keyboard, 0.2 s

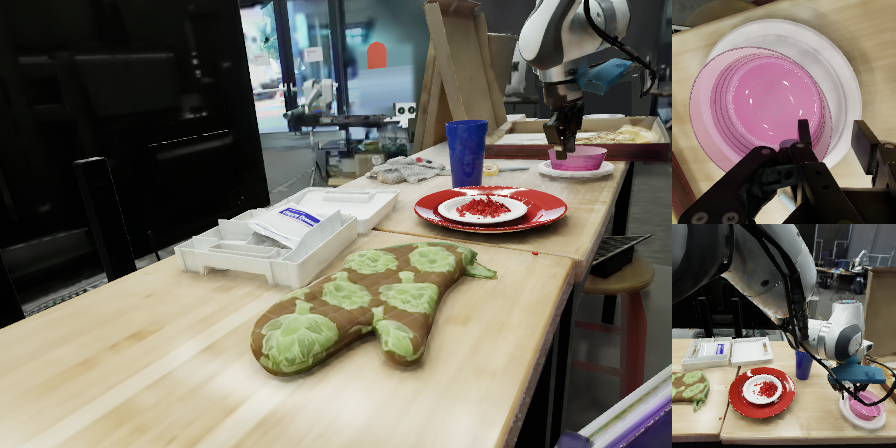R 494 205 954, 19 97 14, -75 23 -62, 36. Camera 270, -3 32 95, 100 9 0

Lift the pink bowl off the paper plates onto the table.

> d1 f6 w1
